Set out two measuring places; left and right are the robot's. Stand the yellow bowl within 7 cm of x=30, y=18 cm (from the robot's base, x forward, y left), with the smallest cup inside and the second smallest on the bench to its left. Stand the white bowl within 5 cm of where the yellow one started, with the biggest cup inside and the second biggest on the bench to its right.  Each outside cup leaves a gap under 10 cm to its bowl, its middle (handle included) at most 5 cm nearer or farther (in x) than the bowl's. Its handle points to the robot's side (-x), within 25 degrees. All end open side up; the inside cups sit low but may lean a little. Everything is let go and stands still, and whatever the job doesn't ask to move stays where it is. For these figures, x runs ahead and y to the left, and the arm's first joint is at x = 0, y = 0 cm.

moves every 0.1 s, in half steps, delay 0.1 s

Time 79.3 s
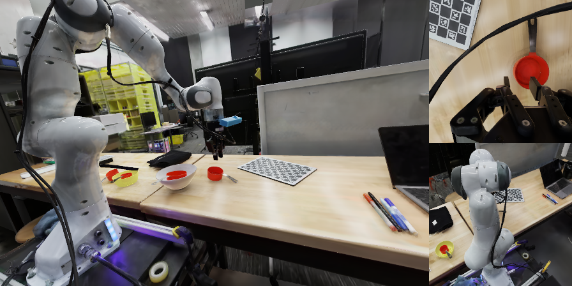C513 R496566437498600498444498417038e415437384

R498576496
R501582492
R501578492
R503560492
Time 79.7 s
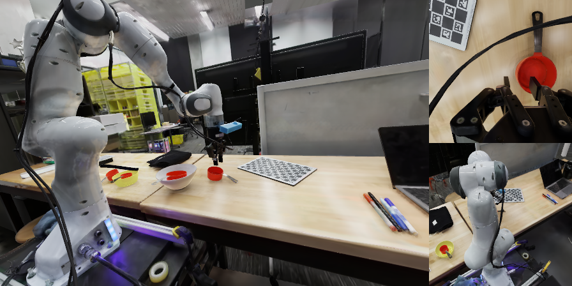C513 R496575437498600499443498418038e417438388

R503544494
R503530494
R502522496
R502514496498500500462
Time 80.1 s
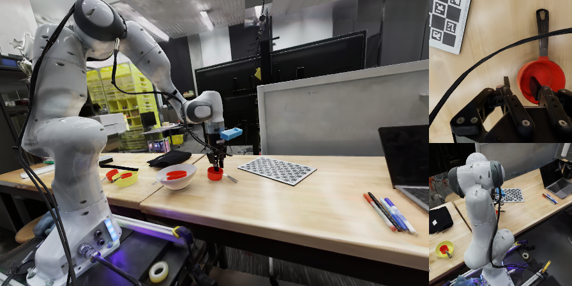C513 R496580437498600498443497418038e418440392

R502510496498500500462
R502510496498500500465
R502508496498500500475
R502508496498500500484
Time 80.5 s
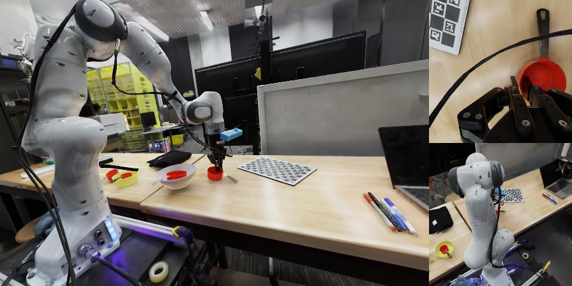C513 R496580437498600498443497418008e419441392

R502508498500500500493
R502506498500500500495
R502506498
R502506498
